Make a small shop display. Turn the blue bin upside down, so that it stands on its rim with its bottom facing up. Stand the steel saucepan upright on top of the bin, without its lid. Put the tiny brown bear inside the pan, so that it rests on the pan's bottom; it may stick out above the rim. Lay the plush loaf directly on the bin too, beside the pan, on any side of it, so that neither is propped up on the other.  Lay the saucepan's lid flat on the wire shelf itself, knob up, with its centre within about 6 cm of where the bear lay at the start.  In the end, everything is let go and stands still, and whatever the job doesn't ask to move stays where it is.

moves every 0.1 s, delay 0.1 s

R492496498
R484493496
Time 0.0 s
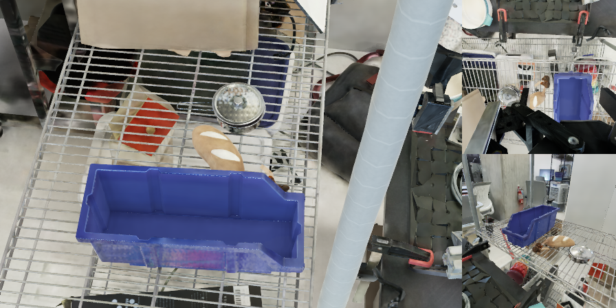C557 R561690395492598515486514402088e685602387

R465495490
R447499486499500499500
R430510482498500498492
R419520481497500496492
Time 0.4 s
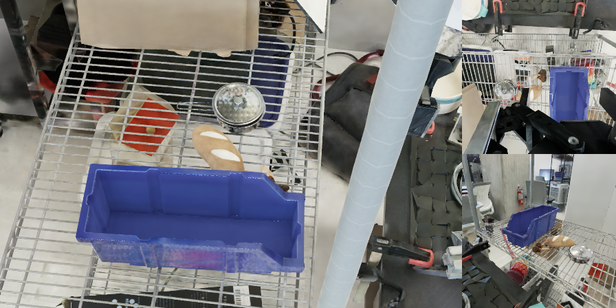C557 R554689392490598514488513402087e678599388

R413530481496500495482
R410537480495500494488
R411542480494500494479
R413545480494500495489
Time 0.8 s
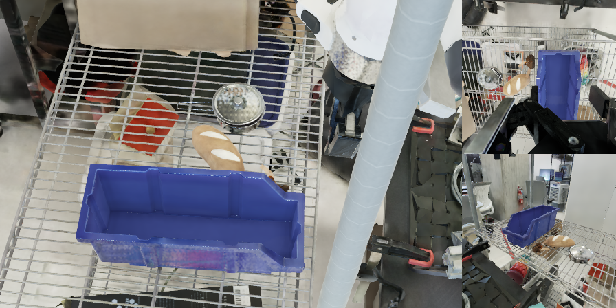C557 R533696386493599511490510401068e652595391

R416549481494500495483
R419552481494500496492
R422556481495501496493
R425560482495501497500
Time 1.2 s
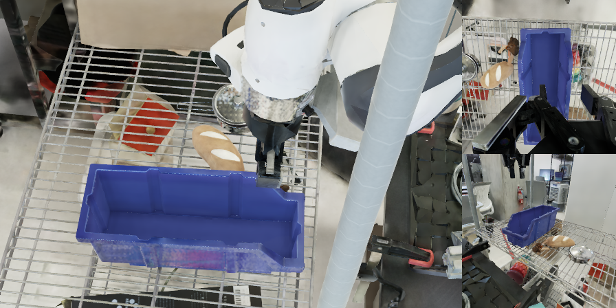C557 R512711381497600505492504400049e624601396

R432563482496501497500
R437566483496500497500
R448560487
R457554491
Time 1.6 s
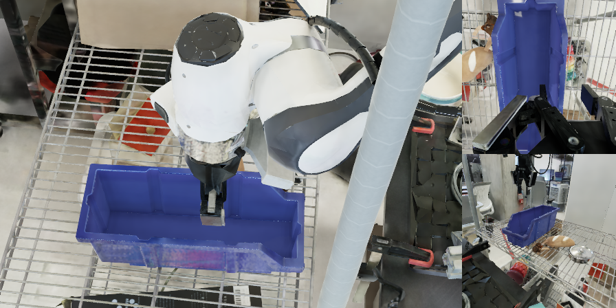C557 R495729376500600500493500400049e603613400

R468539495
R476525497
R483511499
R488502500502502501500
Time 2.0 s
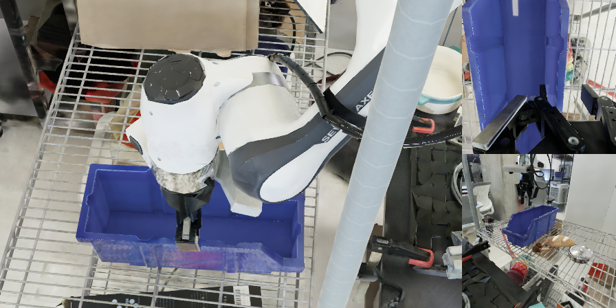C557 R488743374502600498493498400049e592623400

R491498501502502501500
R493498502502502501500
R495499502
R495500503
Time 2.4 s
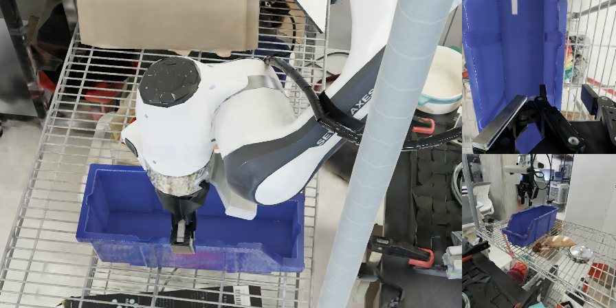C557 R486743374501600498493498400049e591624400

R496500502
R497500501
hold
hold
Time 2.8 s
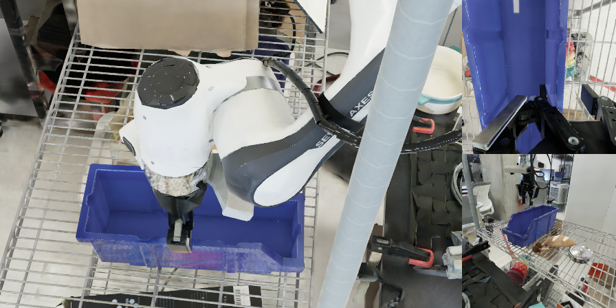C557 R485742374500600499492499400049e591624399

hold
hold
hold
R502500500
hold
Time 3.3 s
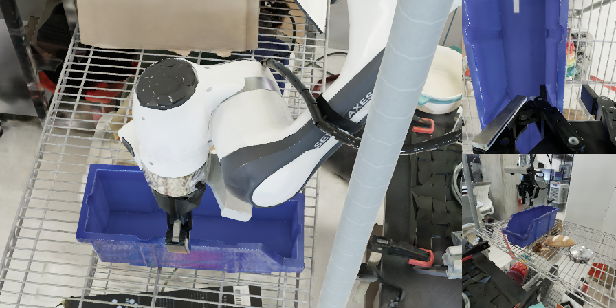C557 R485743374500600500491500400049e590625399

R501510499
R499520498
R499529498
R497534497
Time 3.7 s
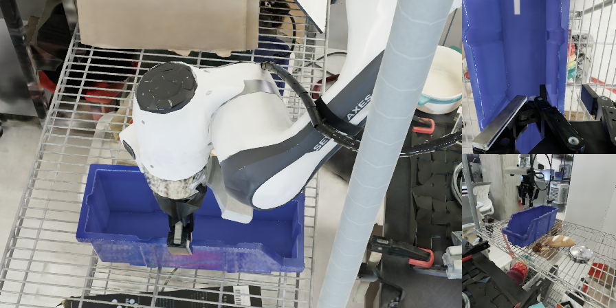C557 R486745374501600500492500400049e589626399

R495532497
R494527498
R493516498
R493507498
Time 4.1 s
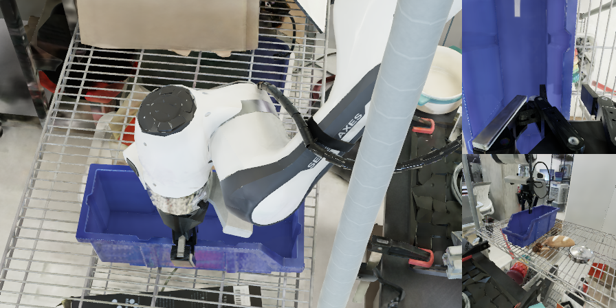C557 R487754374503600500492500400049e586630399

R493502498499500503460
R494500498500500503460
R495501499500500503460
R497501499500500502464
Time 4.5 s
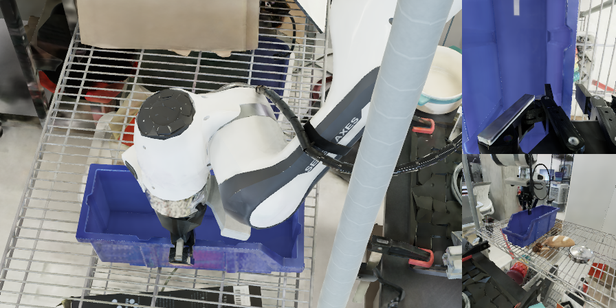C557 R485755374502600500492500400031e586631399

R499502499499500501474
R500502500499500501484
R500502499499500501486
R500502499499500501486
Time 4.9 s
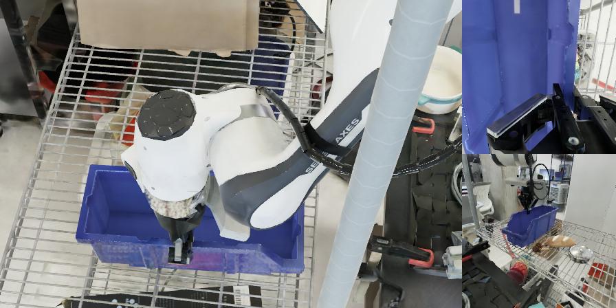C557 R485755374501600500492500400015e586631399

R500502499499500501486
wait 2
R501502499
R502502500
R502502500
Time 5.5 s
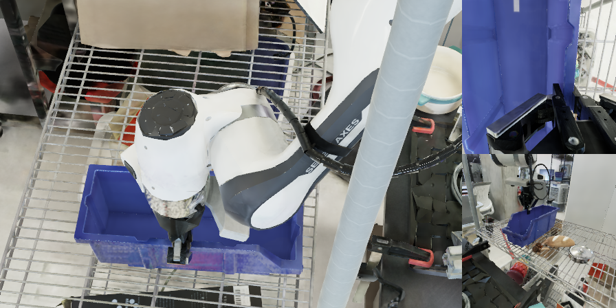C557 R484755374500600500492500400015e586631399

R503502500
R503492500
R503483500
R502472500489500500490
R502460500479499500490
R504454502469498501490
R506454505463498501490
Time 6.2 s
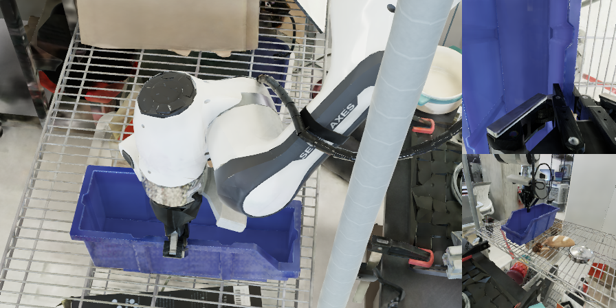C557 R483751373499599489491489401014e587630403

R507460506460497502490
R507464505459497502490
R505471502459496503490
R503476498457495502490
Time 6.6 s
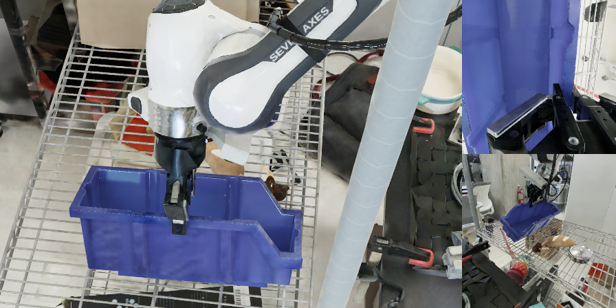C557 R483744376496590456490456411014e590629418

R500482496456495503490
R496485496454496503490
R492491497454496503490
R489497498454497503490
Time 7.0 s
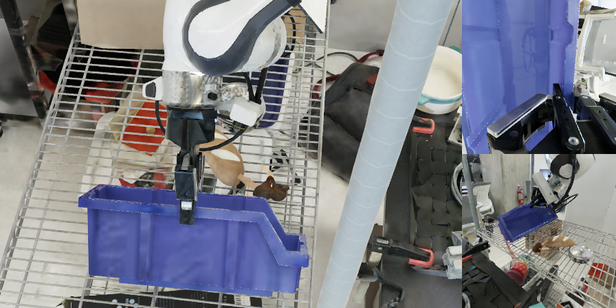C557 R486744379495564423492423437014e592641436

R488501497461497503490
R488505497467498504490
R489504496478498504490
R490503495486498503490
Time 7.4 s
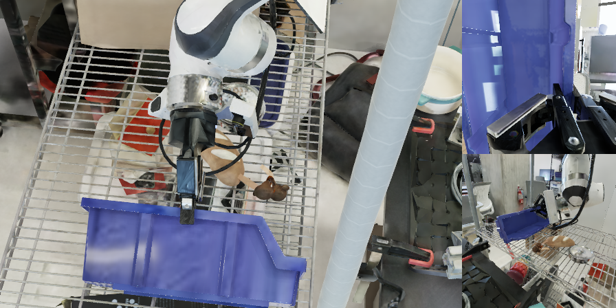C557 R486747380495536407493407464014e590659446

R493500496493497503490
R495498496497497503490
R497498497498497503490
R498497497499497503490
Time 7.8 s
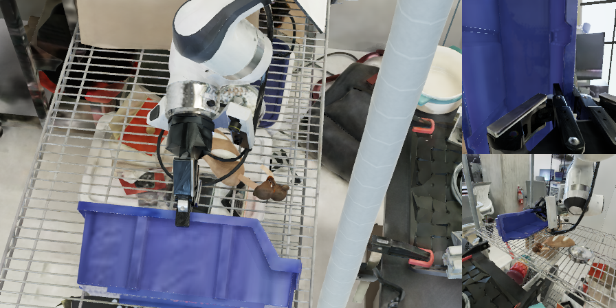C557 R484749380494525404493403475014e590667447

R498498498499497503535
R498498498499497503535
R498498499499497502534
R499496500499497501524
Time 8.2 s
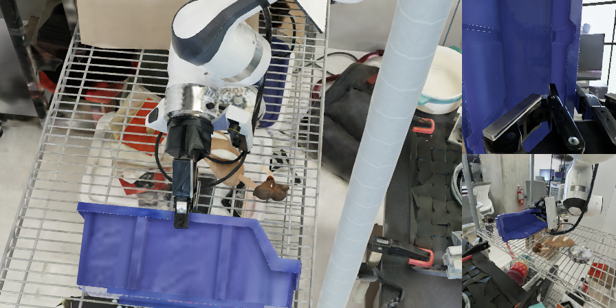C557 R483750379494525403495403475029e589668447

R500494503500498501515
R501493504500498500506
R502492505
R502493504
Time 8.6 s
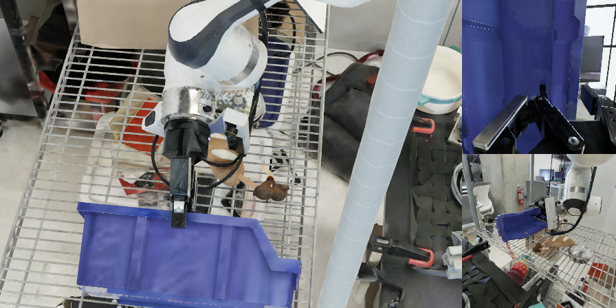C557 R483750378495525403496403475049e588669446

R502496503
R503498501
R503499500
R503499500
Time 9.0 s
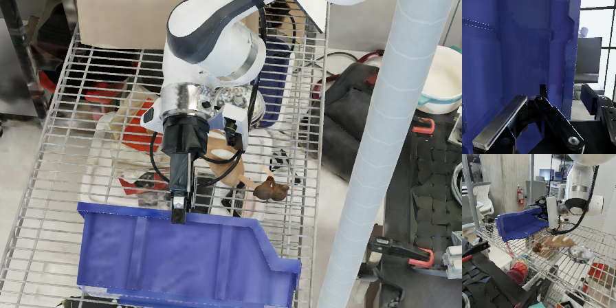C557 R483749379496524403497403476049e588669446

R502499500
R502499500
R502499500
R502499500
R502500499
R502500499
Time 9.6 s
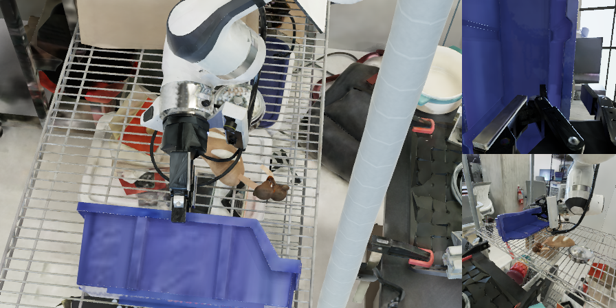C557 R483748379496525403496403475049e588669446

R502501499
hold
hold
hold
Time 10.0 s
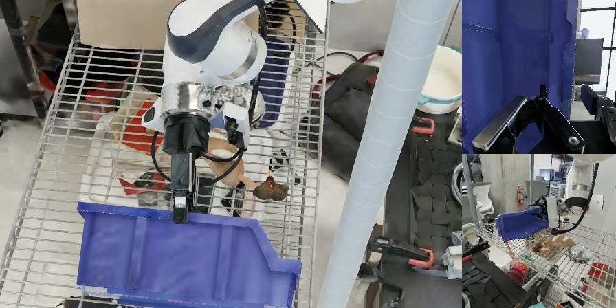C557 R484749379497525403496403475049e588668446

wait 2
R499497511
R499494522
R502490537
R505487548
R518490550508501500500
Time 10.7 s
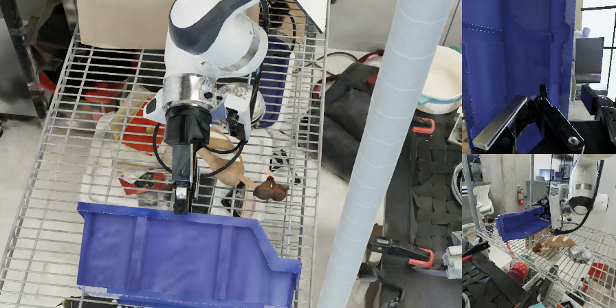C557 R484748385496526403496403474049e590667447

R529495548516501499500
R538501537527501498506
R543505528534501497506
R544508519539501496509
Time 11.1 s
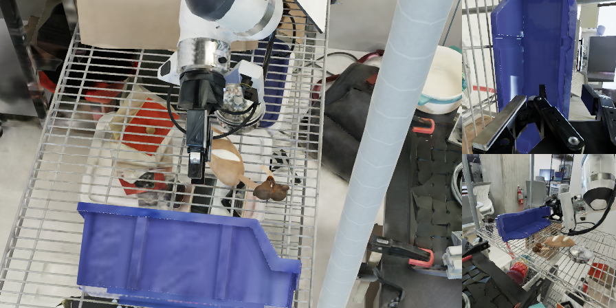C557 R490747400494539408495408461053e595657450

R546509514542501496500
R545512513543501496507
R545513513543501496500
R543515512542502496500
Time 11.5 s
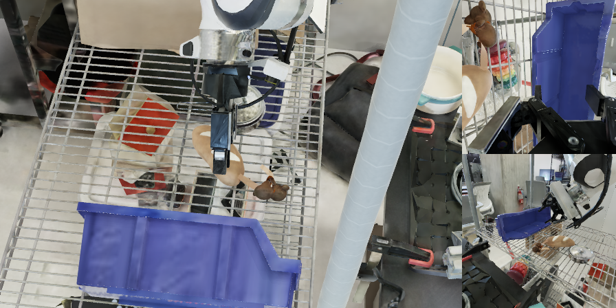C557 R500751406495572430490430429061e601634443

R541516511541502497500
R539520510541502497500
R537523509540501497500
R533527506535501498500
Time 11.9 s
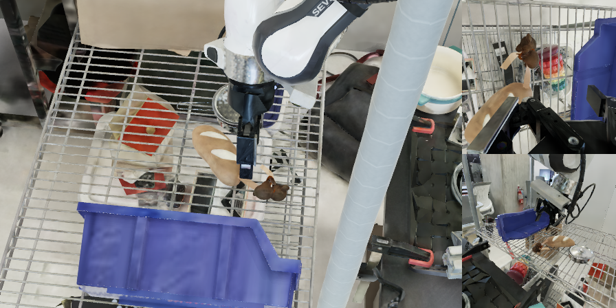C557 R511757412498594467485467407063e603620426

R529531503531500499500
R521530500520500500500
R515528498511499500500
R508520496504499500500
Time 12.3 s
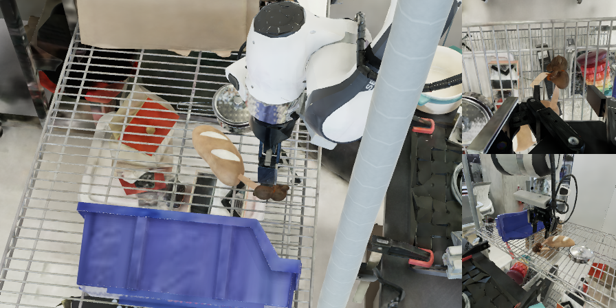C557 R520764415500600497483497401063e601616413

R502514496
R499511493
R497510490
R497510488
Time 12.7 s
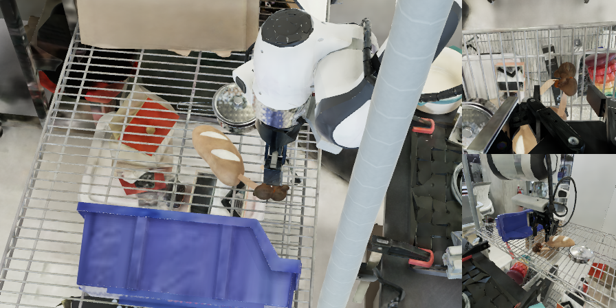C557 R522766417500600500482500402063e601616412

R497510487
R497510488
R498509491
R497506495
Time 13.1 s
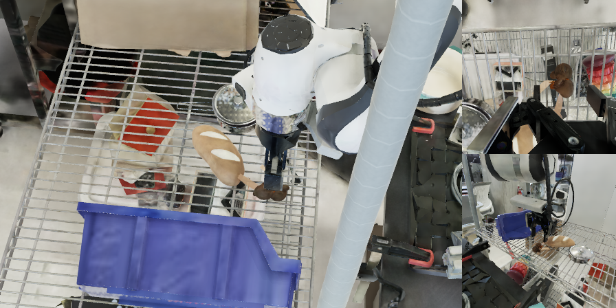C557 R522767415500600500484500401063e600616411

R497502499
R496499501
R496498502
R498498502
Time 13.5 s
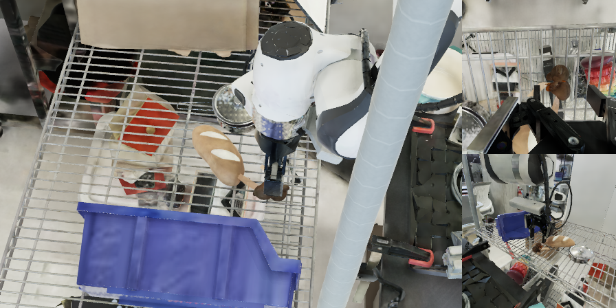C557 R521769414500600500484500401063e599617412

hold
hold
R502500500
hold
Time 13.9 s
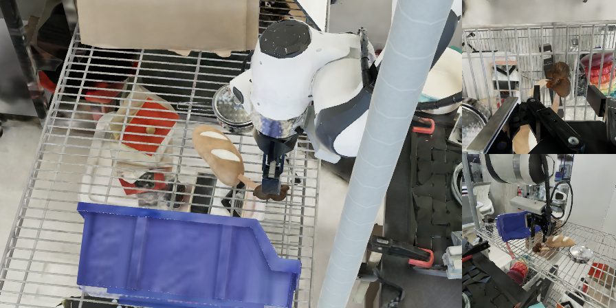C557 R521769414500600500484499401063e599617412

hold
hold
hold
hold
R499507501500494500500
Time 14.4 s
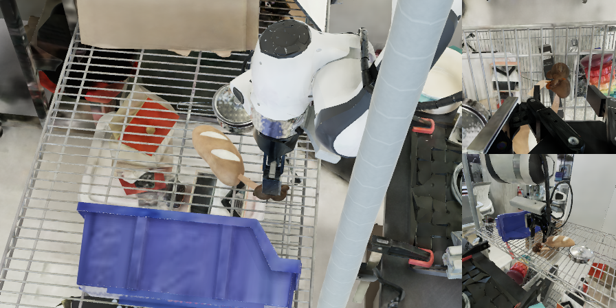C557 R521769414500600499484499401063e599618412

R497513501500488500500
R497524501500484500500
R495532501500483500500
R495534500500488501500
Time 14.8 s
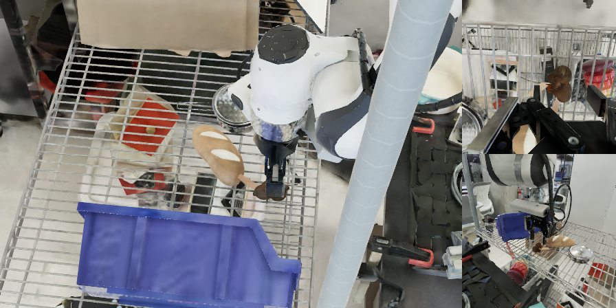C557 R522772414501600500494500400063e597619413

R493532500499492502500
R493522501499495502500
R493513503500497502500
R493505504500498503500
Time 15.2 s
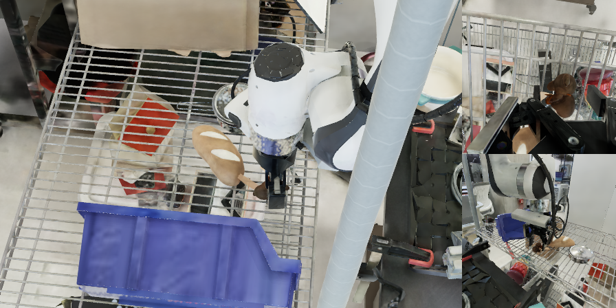C557 R522780413503600499501499400063e593625415

R494501504501498503500
R495501503501498503460
R496502503501498503460
R498502502500498502460
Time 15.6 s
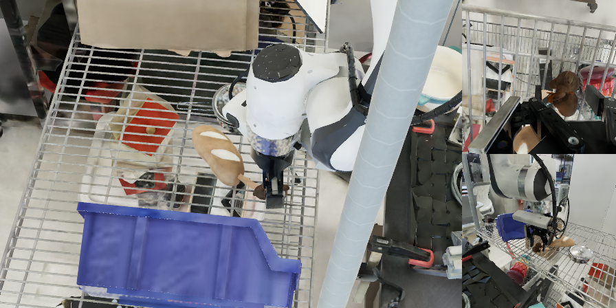C557 R520781414502600499501499400055e592626415

R499502500500498501460
R500502499500499501461
R500501499500499501470
R501501499500500500471
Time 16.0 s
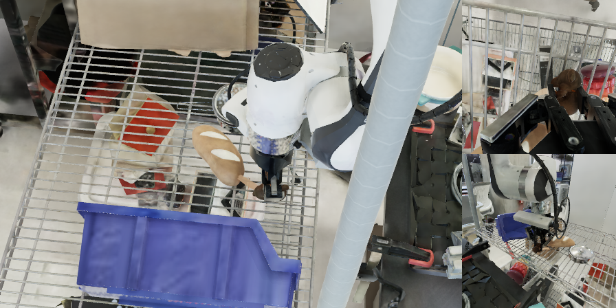C557 R520781414500600500502500400030e592626415

R501501499500500500471
hold
hold
hold
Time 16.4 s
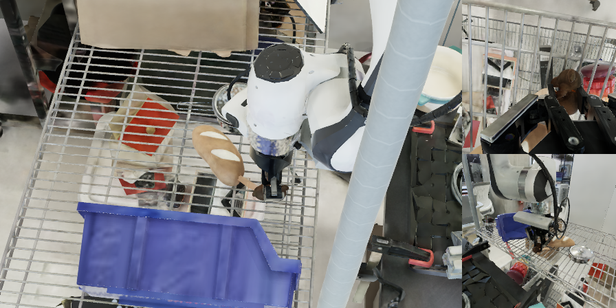C557 R520781414500600500503500400030e592626415

hold
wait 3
R501490499
R501479499
R496463499
